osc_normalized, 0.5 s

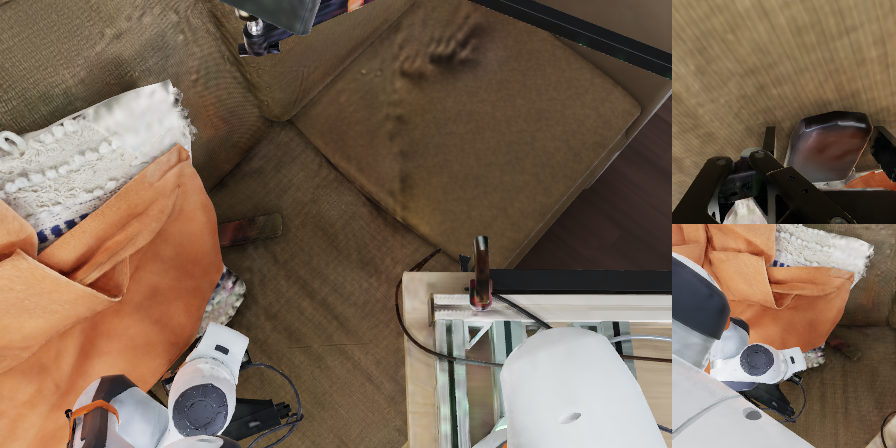R 215 432 155, 37 15 -92, -38 93 0, 71. Camera -24 213 1424, 36 1 -93, 1 -100 0

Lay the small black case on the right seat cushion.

[-0.001, 0.005, 0.019, 0.003, 0.004, -0.004, 0.58]
